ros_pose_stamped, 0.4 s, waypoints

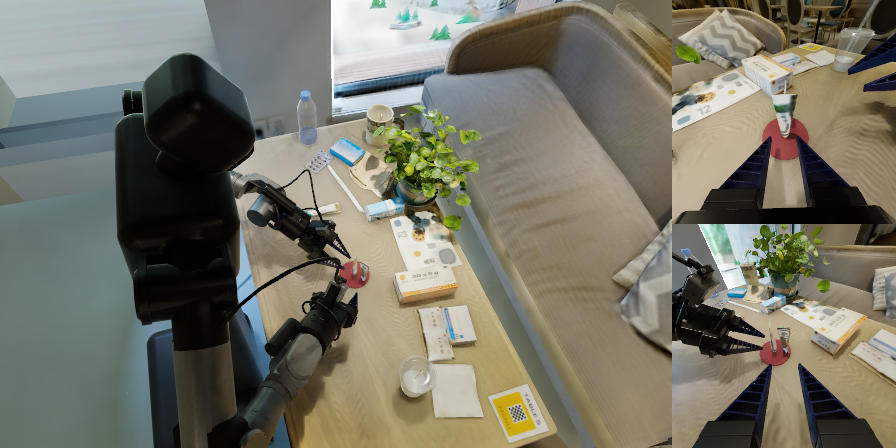R 309 -106 109, 64 65 -40, 71 -71 -2, 40. L 338 13 49, 65 -63 -43, -70 -71 -1, 39. Camera 121 -600 1214, 16 53 -83, 96 -29 0
right_pose: {position: {x: 0.3086, y: -0.1064, z: 0.1093}, orientation: {x: -0.776, y: -0.314, z: -0.501, w: 0.218}}
right_gripper: {position: 0.0398}
left_pose: {position: {x: 0.3378, y: 0.0131, z: 0.0490}, orientation: {x: 0.782, y: -0.322, z: 0.496, w: 0.200}}
left_gripper: {position: 0.0385}

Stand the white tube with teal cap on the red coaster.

right_pose: {position: {x: 0.3087, y: -0.1065, z: 0.1093}, orientation: {x: -0.776, y: -0.314, z: -0.501, w: 0.218}}
right_gripper: {position: 0.0403}
left_pose: {position: {x: 0.3104, y: 0.0926, z: 0.0677}, orientation: {x: 0.903, y: -0.256, z: 0.332, w: 0.095}}
left_gripper: {position: 0.0398}
